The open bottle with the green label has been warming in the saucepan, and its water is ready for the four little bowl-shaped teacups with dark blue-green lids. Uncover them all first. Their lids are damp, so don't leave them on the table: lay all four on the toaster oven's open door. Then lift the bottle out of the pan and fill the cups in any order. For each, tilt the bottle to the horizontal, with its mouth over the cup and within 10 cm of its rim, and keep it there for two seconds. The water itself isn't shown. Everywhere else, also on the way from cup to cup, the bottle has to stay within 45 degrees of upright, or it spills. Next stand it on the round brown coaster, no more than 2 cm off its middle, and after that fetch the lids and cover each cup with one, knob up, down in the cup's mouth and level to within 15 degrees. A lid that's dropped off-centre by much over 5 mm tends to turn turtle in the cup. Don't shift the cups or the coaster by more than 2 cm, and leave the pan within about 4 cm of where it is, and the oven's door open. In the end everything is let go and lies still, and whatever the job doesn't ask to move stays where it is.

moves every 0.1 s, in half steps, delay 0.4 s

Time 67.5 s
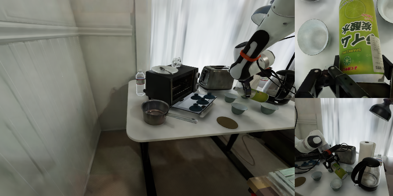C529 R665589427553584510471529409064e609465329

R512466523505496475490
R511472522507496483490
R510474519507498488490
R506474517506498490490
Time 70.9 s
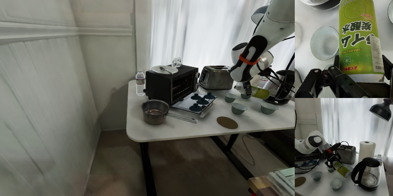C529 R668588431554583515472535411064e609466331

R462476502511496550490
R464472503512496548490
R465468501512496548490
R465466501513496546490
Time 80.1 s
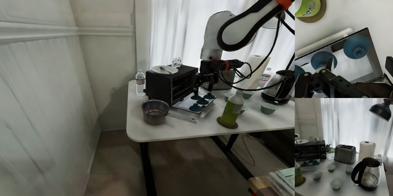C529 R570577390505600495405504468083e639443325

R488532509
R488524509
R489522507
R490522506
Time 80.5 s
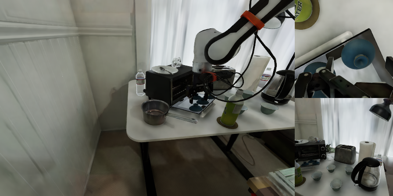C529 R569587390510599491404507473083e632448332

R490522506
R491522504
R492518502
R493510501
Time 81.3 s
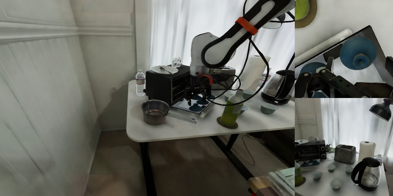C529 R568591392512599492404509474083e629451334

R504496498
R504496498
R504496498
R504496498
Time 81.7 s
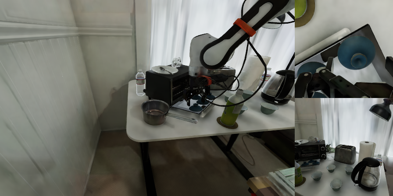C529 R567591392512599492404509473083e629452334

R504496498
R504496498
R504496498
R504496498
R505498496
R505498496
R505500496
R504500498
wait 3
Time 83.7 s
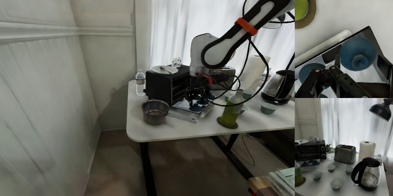C529 R568590391512599492404509474058e629451334

R499502502502500501472
R499502502502500501473
R501474503502500501473
R505446503
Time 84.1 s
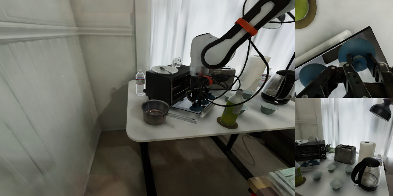C529 R568591391512599492404509474027e629451334

R528422511
R556408515502500501490
R606420528502500504490
R645438536502498504490
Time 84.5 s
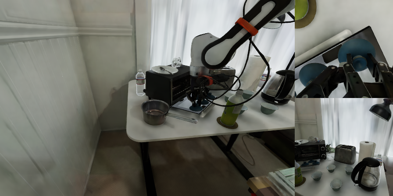C529 R568589392511599493404509473027e631450333

R680464535504496505490
R692482535507496508490
R694492518509494512490
R693494504509494512490
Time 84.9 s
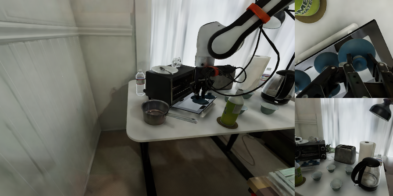C529 R577578396509599495403508475027e639444329

R686498488509494512490
R680498478509496512490
R646514477510496510490
R615530480508496509490
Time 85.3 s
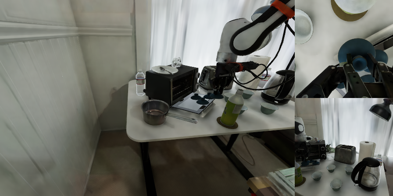C529 R607577402505600499403505476027e651439323

R568542486506494506490
R537552496504496505490
R513546505
R505542512
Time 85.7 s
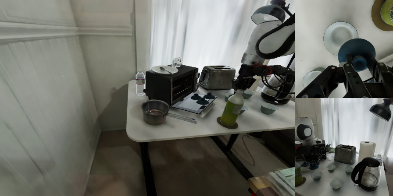C529 R632579400501600504403502476027e659436318

R503538515
R502534517
R499532518
R499530518
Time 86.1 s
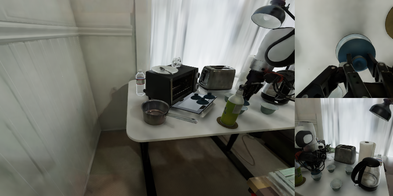C529 R636585397499600506403501474027e660436319

R497522517
R497516517
R496512519
R495508518
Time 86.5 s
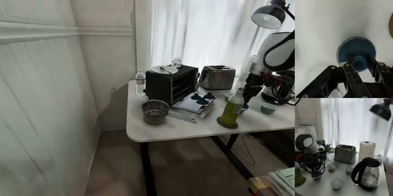C529 R637589397499600506403501475027e658437322

R495508518
R495508518
R495506518
R496506516
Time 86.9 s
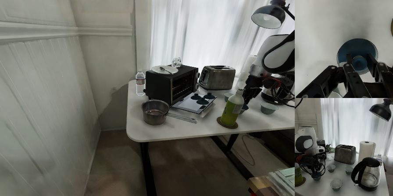C529 R637590397499600506403501475027e658438323

R496504511
R497502505
hold
hold
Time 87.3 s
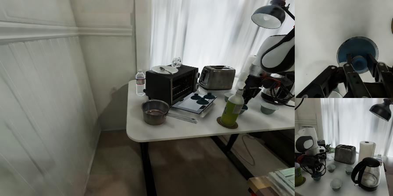C529 R637591398499600506403500474027e657438324

R502496497
R502496497
R502496497
R502496497
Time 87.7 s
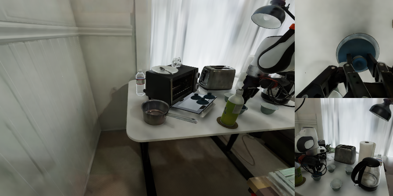C529 R636592399499600505403500474027e656439326

R502496497
R502496497
R502496497
R502496497
R502496497
R502496497
R502498497
R503498495
R503500495
R502500497
hold
R498500496
R496502495
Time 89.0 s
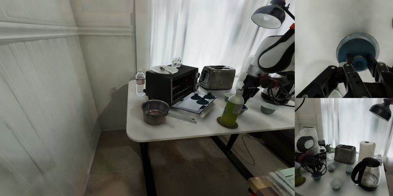C529 R637591399499600506403500474027e656439326

R496502495
R495502497
R497500498
R496500500
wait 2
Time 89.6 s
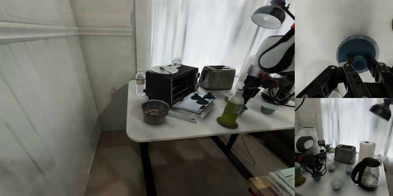C529 R637591399499600505403500474027e656438325

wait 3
R500500500500500500540
R500500500500500500540
R497478501500500500540
R492456502498500499540
R469438506498508496540
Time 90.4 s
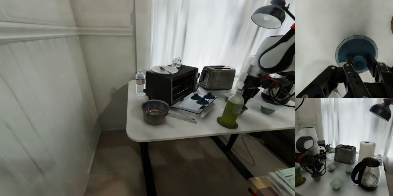C529 R636591398499600505403500474027e657438325

R447428512497514494532
R407436523496526491523
R375452530493536487515
R349476539491546483506
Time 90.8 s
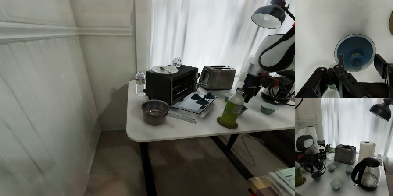C529 R635588398499600505403500475060e657437322

R339496545488552480500
R341520553488552477500
R347538559488550477500
R371556558490540481500
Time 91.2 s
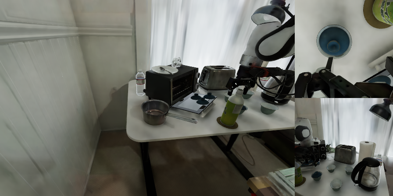C529 R618577400502600503400502492083e656437319

R390568553491530483500
R424578542493518489500
R449582533495510493500
R470574524496506495500
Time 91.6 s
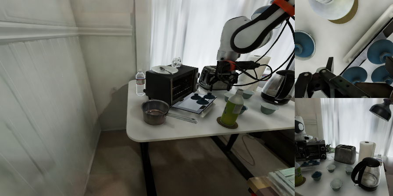C529 R595576404510599496402510517083e646441326

R483564518498504496500
R487546515
R488532514
R488524514
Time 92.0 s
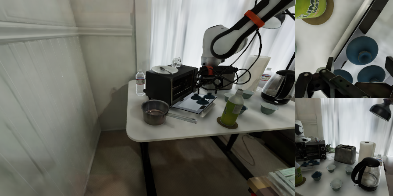C529 R586585407514599494404515524083e637448335

R489520512
R490520510
R493518508
R495512504
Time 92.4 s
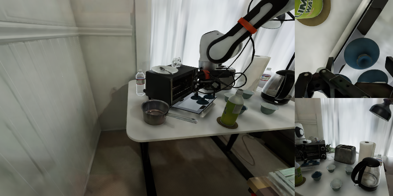C529 R586588408515599493404516525083e634450337

R497504501
hold
R501494498
R501494498
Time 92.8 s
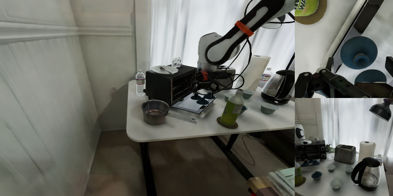C529 R585591409515599493404516525083e633452339

R502496497
R502496497
R502496497
R502496497
R502496497
R502496497
R502496497
R503496495
R505496496
R505498496
R505500496
R505500496
R505500496
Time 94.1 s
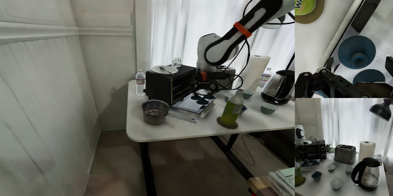C529 R584590410514599493404516525083e632453339

hold
hold
hold
hold
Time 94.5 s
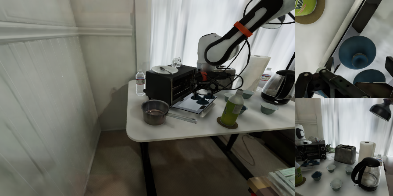C529 R584590409514599493404516525083e633452339

hold
R499502502497500501460
R497504501497500501460
R497504501498498499460
R497504501498498499460
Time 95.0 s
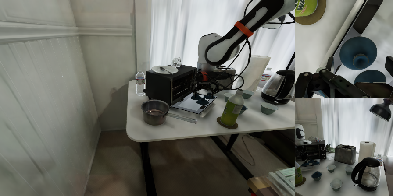C529 R585590409514599493404516525083e633452339

R497504501498498499460
R497504501498498499460
R497504501498498499460
R499504502500498500465
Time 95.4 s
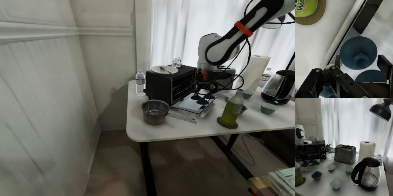C529 R585590409514599493405515526058e633452339

R499502502500498500472
R499502502500498500473
R503480502500498500473
R509458500
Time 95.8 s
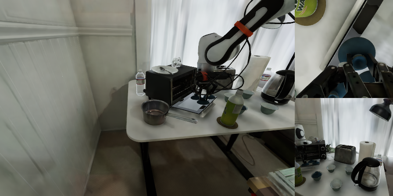C529 R585590409514599493405516525027e633452339

R539440499
R569428495503500502490
R619436489504502505490
R660450480506500506490
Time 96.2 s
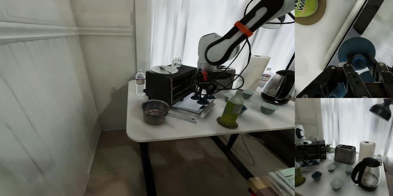C529 R585590409514599492404516524027e634451338

R688466473508500507490
R696478471513500510490
R692486469516498509490
R689488467517498510490
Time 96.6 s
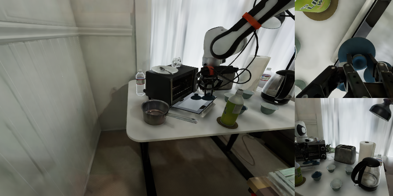C529 R597582409514599491404515525027e641446334

R686488467517496510490
R682488470517496510490
R681486472516496509490
R680486473516496509490
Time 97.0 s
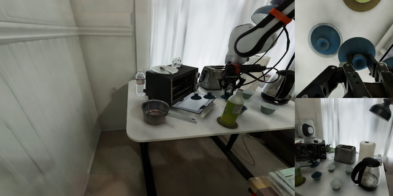C529 R626581407510599494404511526027e653440327

R670492476517496507490
R660498480517496507490
R631508484513496505490
R604516487511496504490
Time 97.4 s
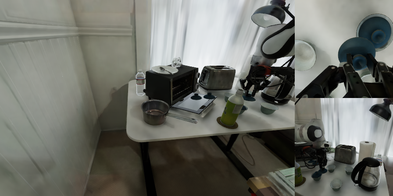C529 R651581404506600497404506527027e662437321

R562528496510498503490
R536538502510498503490
R517542507509500500490
R511540509506500497490
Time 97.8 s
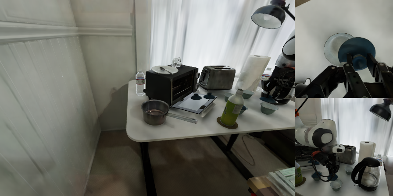C529 R678582400502600501403502526027e669436317

R508536509506500497490
R504530509506500497490
R500526512505500498490
R500524512505500498490
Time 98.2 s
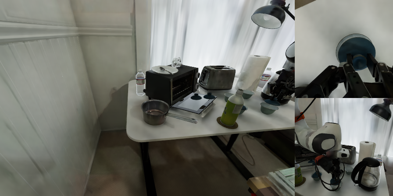C529 R682586399500600503403500526027e669436320

R499518513506500497490
R503512515506500497490
R503506515506500497490
R503504515506500497490
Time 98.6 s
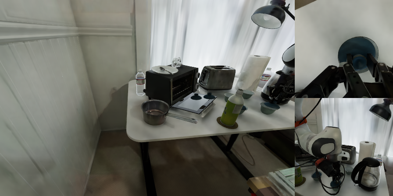C529 R683590398500600502403500526027e667438324

R503502515506500497490
R503502515506500497490
R500502512
R501502507
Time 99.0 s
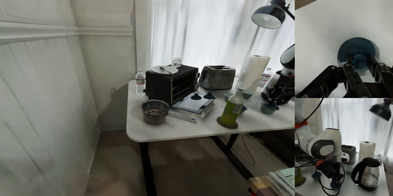C529 R683591398500600502403500526027e667438325

hold
hold
hold
hold
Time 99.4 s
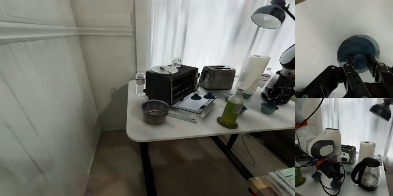C529 R683591400502600505403500525027e666438326

hold
hold
R498498499500500500540
R498498499500500500540
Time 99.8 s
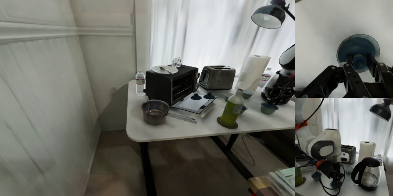C529 R683592400502600505403501525027e666438326

R496474500500498500540
R492452502500498500540
R466432508497488501540
R439422511495480502532
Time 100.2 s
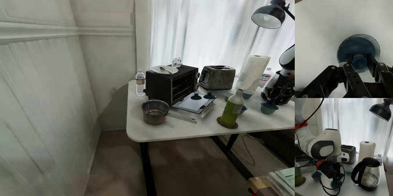C529 R683592400502600505403501526035e666438326

R396430522493464501523
R363442531489452499515
R340464538486438497506
R333482543483430493500
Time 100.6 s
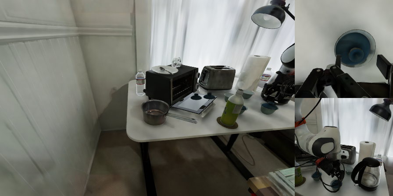C529 R681587402502600506403501524064e667437323

R337496548482424492500
R344506552482420492500
R344512557482420492500
R342514560479422493500
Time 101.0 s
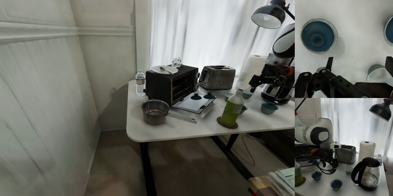C529 R656578408500600503400501497083e664437320

R342518560481428494500
R344522561481434494500
R366532555484446496500
R387542549486456497500
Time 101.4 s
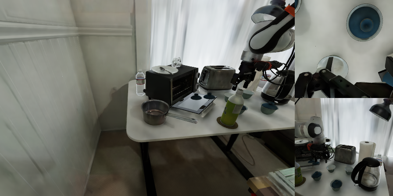C529 R631577415504600498409503459083e654440327

R425554536489472496500
R453562526490482497500
R479556516492490498500
R492548509492494498500
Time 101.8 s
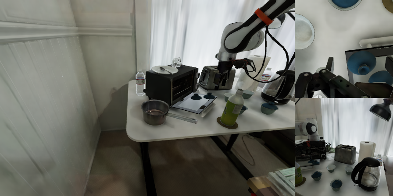C529 R610579422507600495423502437083e645446336

R498528508495494502500
R497512505496496502500
R497502505
R497498505
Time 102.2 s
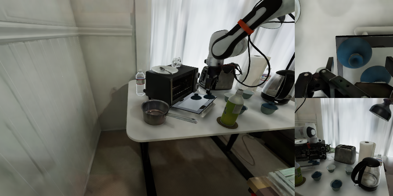C529 R603588425509599493428502431083e639452343

R500500504
hold
hold
hold
